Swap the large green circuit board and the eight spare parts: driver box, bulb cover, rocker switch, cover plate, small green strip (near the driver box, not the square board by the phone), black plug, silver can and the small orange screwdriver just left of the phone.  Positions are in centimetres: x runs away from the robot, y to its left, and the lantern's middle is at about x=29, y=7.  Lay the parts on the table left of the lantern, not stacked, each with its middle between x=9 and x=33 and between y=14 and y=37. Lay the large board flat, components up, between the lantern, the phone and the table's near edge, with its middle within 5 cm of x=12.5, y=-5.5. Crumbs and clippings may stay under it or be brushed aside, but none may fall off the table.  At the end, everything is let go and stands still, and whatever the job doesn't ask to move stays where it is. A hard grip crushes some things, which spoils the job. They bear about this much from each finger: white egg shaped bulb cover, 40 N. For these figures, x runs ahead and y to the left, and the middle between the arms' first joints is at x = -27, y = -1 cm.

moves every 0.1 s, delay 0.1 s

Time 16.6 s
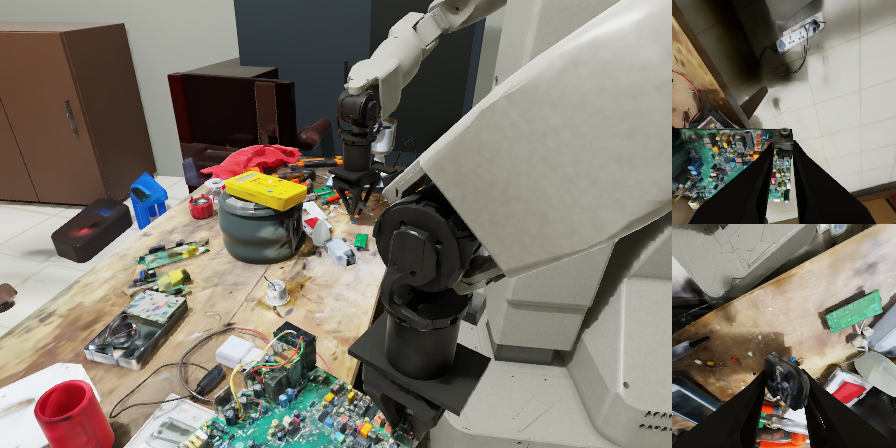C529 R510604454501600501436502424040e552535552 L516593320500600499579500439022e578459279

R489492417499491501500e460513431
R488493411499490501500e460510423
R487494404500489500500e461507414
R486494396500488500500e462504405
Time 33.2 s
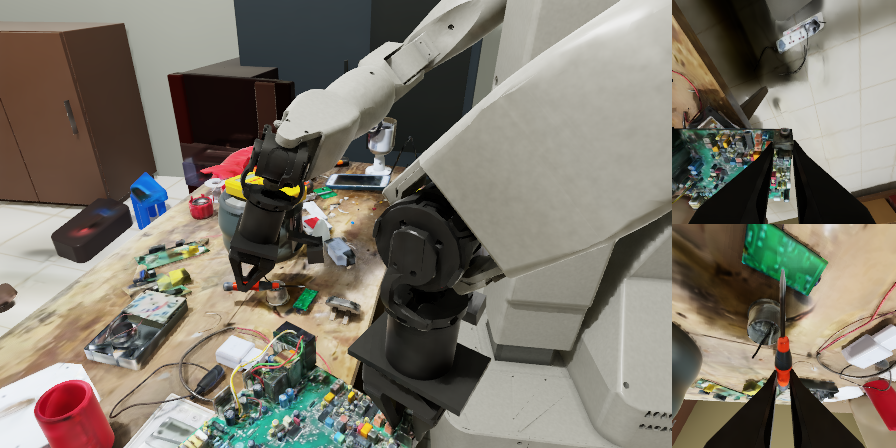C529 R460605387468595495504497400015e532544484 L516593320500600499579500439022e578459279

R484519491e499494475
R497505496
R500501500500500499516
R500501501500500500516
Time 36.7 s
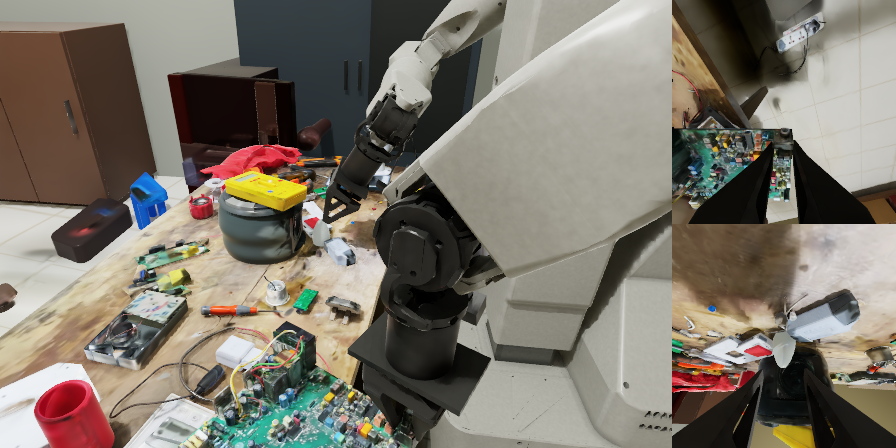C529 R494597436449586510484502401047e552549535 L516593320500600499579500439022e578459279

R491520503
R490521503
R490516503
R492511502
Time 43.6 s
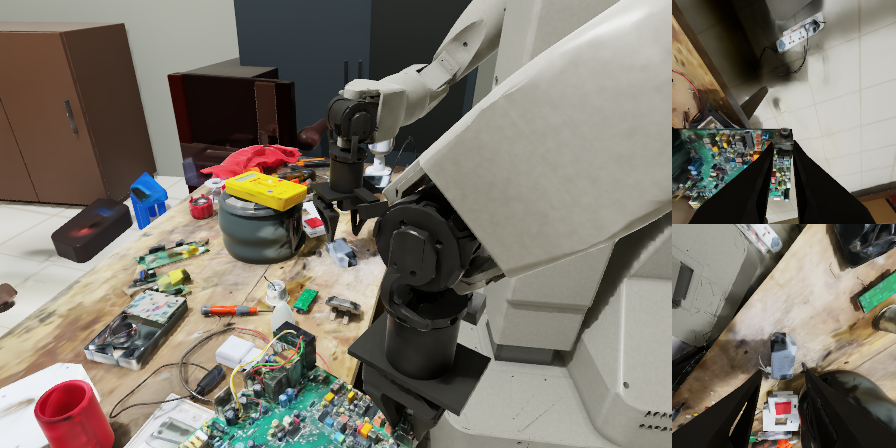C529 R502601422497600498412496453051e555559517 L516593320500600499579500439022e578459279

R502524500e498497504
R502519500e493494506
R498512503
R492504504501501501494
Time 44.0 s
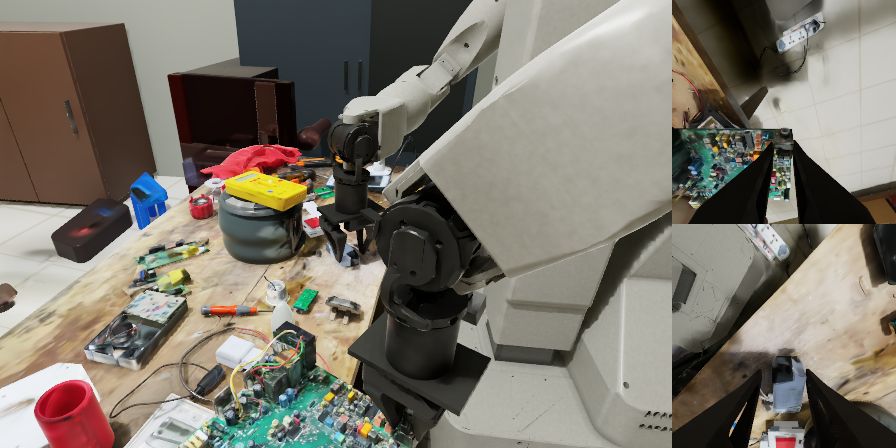C529 R505610420501600496413499451051e556560517 L516593320500600499579500439022e578459279

R496502504501501500494
R498501502500500500489e494495504
R499500501500500500489e494495504
R497499503501500501489
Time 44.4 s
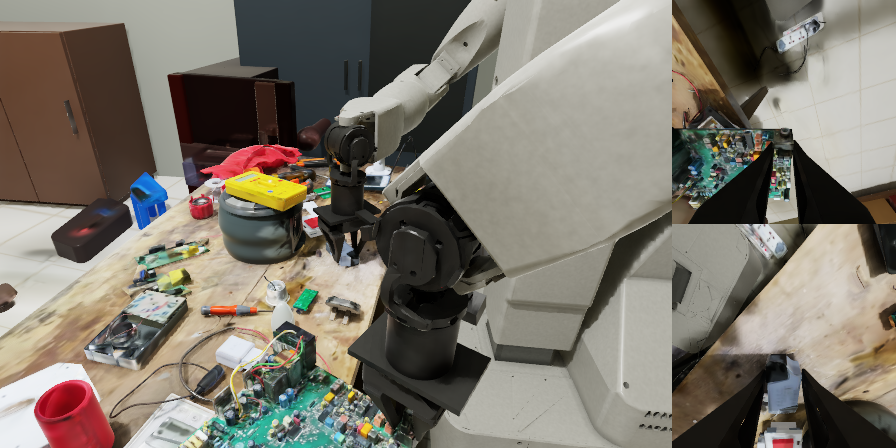C529 R504611420500600496413498451039e555559518 L516593320500600499579500439022e578459279

R497499503501500501489
R498500502500500501494
R499500501500500500494
R500500501500500500494
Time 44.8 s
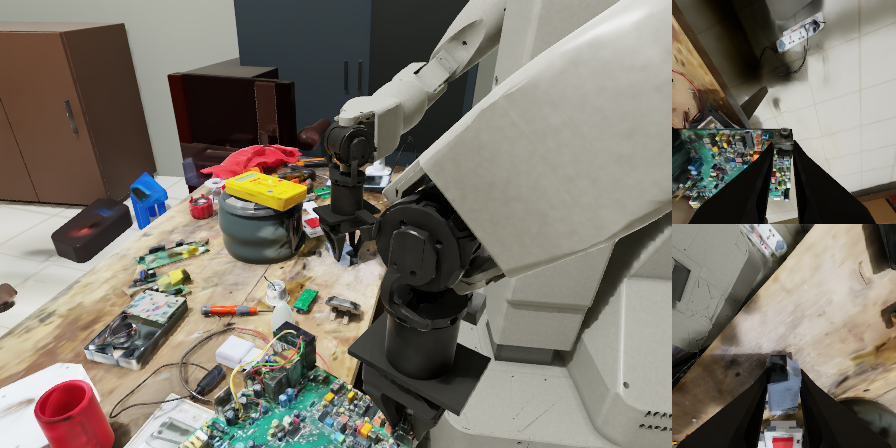C529 R503611421500600497413498451035e554558518 L516593320500600499579500439022e578459279

R499500500500500500505
hold
R501494498
R502489496
R503481485
R503477477e479489488
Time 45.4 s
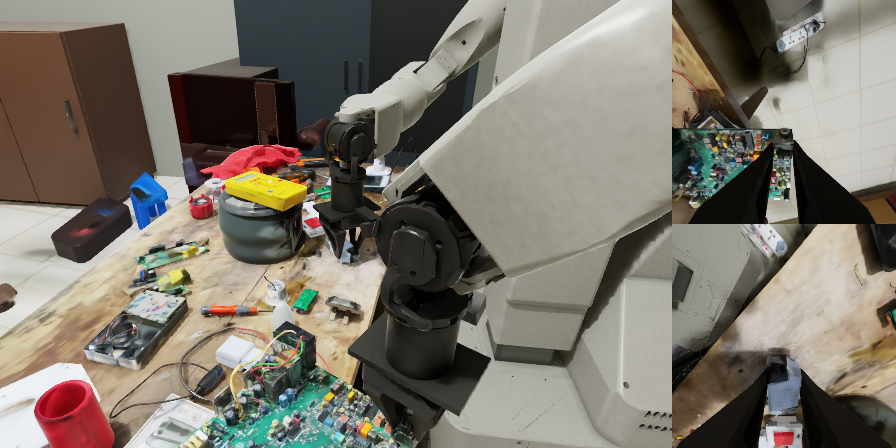C529 R504609421500600497412499452035e553557517 L516593320500600499579500439022e578459279

R501481457e475490471
R498486444499500501500
R496500453499503501500
R500513469499504500500
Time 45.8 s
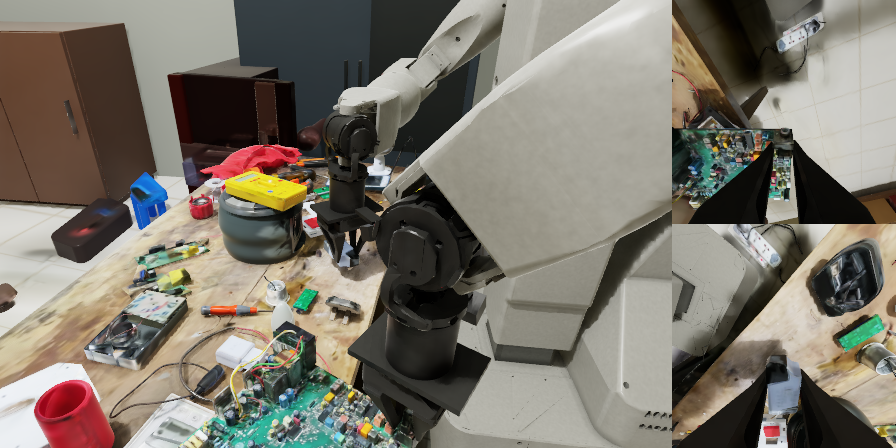C529 R503603406499600497412498453035e546555509 L516593320500600499579500439022e578459279

R503523488
R503526499
R504515499
R503505498
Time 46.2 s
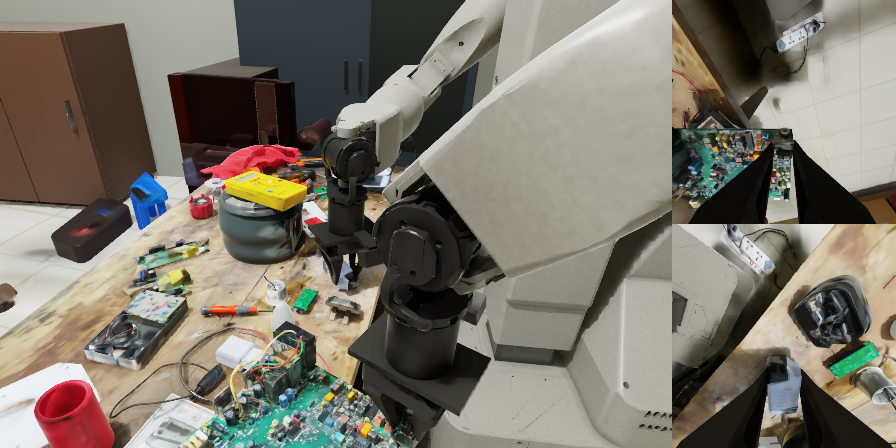C529 R503610401500600497410498457035e547557502 L516593320500600499579500439022e578459279

R502501498500500500516
R501500498500500500516
R501500498500499500511
hold
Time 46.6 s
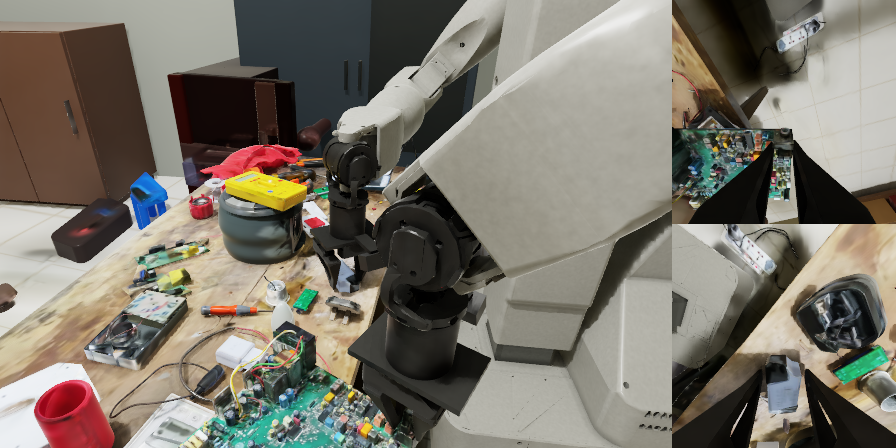C529 R503611401500600497410499457050e548558501 L516593320500600499579500439022e578459279

hold
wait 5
R498489502
R497478505
R499470518
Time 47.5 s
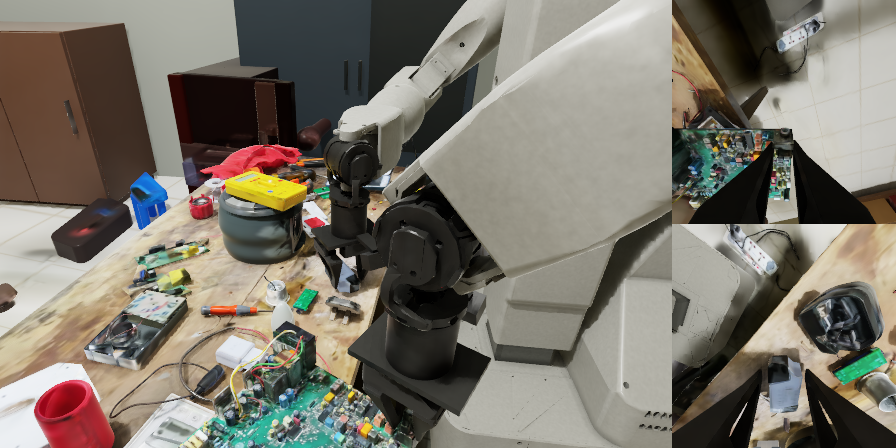C529 R504609401501600497411499455050e547557502 L516593320500600499579500439022e578459279

R502469530499501501500
R506479552497499499500
R509489566495497497500
R505495576495497496500e523490574
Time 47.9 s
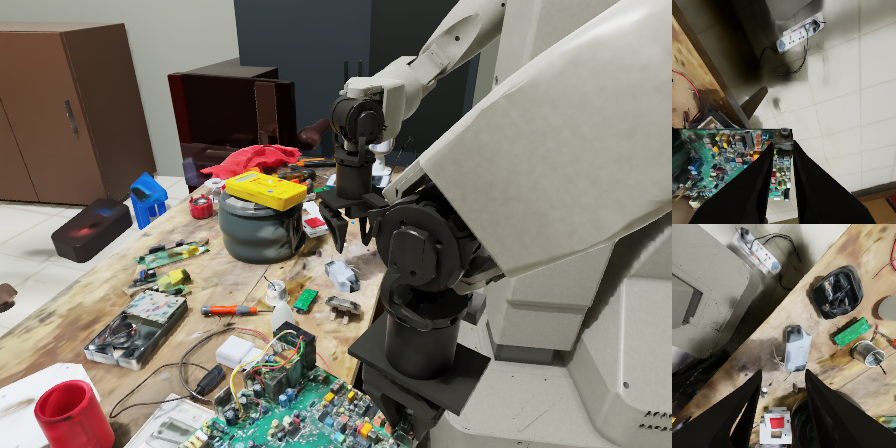C529 R506597411500600494412497453050e547554514 L516593320500600499579500439022e578459279

R502500581495497494500e526485575
R488500584496500496500e523480571
R475498586497503497500e522477566
R465500586500506498500e517475557
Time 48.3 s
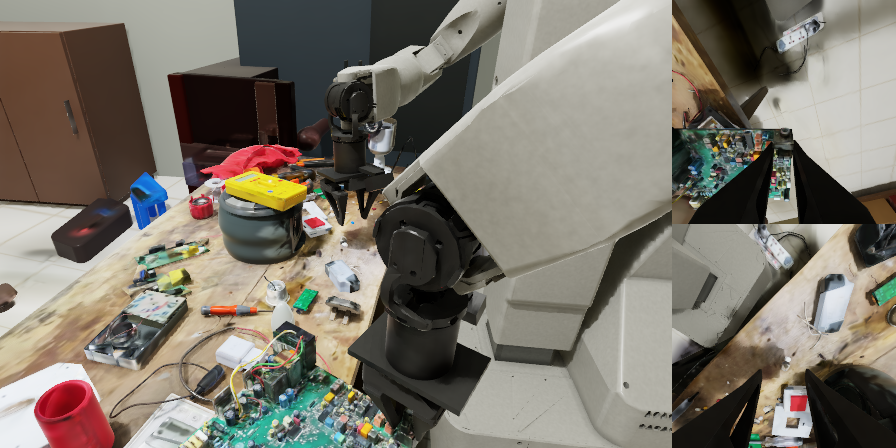C529 R506597433506599488413499450050e554550535 L516593320500600499579500439022e578459279

R460501583502509500500e513475548
R460504569503509501500
R467507551502506501500
R480511527
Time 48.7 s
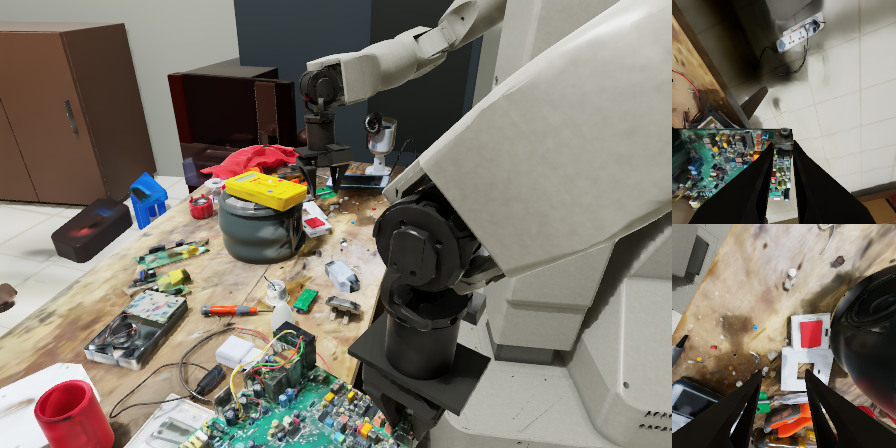C529 R491597463505599489409500459050e559543551 L516593320500600499579500439022e578459279

R490513514
R497509507e498496503
R500504503e497496502
hold
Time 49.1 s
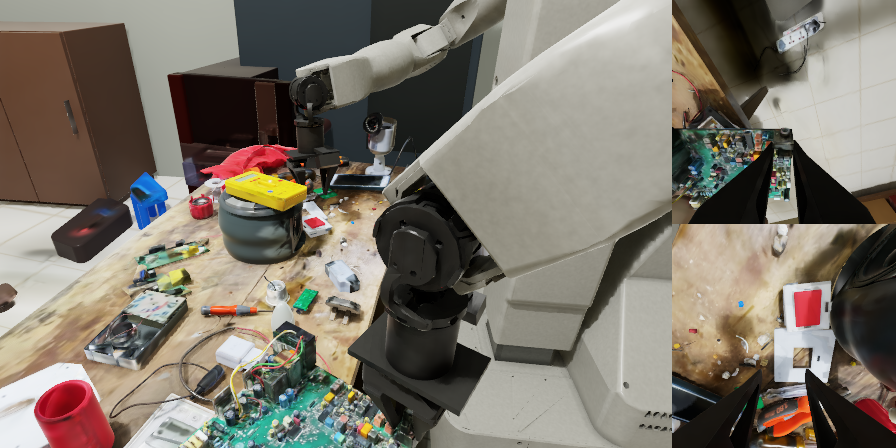C529 R488602467505599488409500460050e559542552 L516593320500600499579500439022e578459279

R496497502
R497497502
R498498502
R499499501
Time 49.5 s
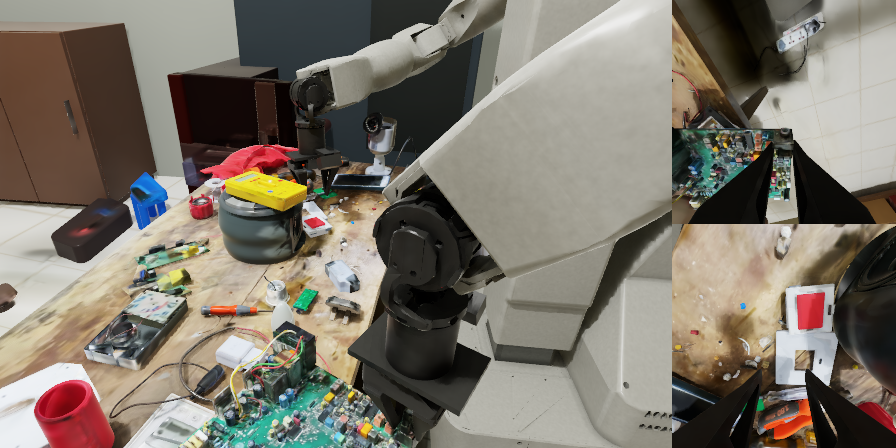C529 R488602467505599489409500459050e559541552 L516593320500600499579500439022e578459279

hold
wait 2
R498507501
R497515501500501500500
R499521500
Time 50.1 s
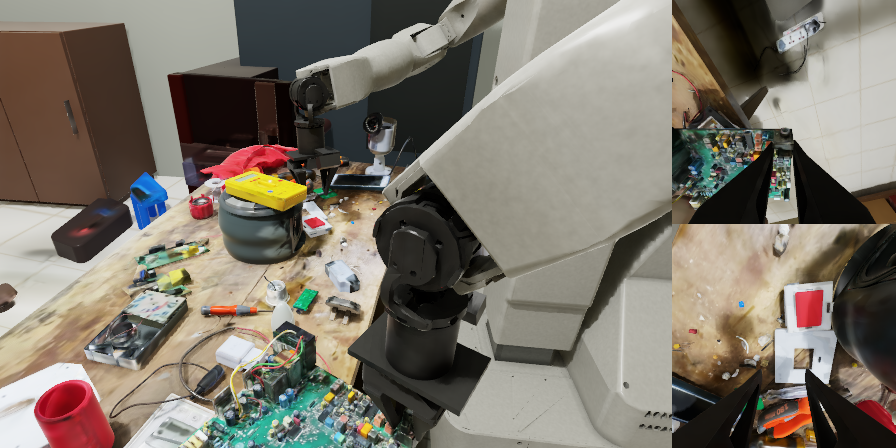C529 R487602468505599489408500460050e559541552 L516593320500600499579500439022e578459279

R502524498
R505521495
R505518495
R504511497
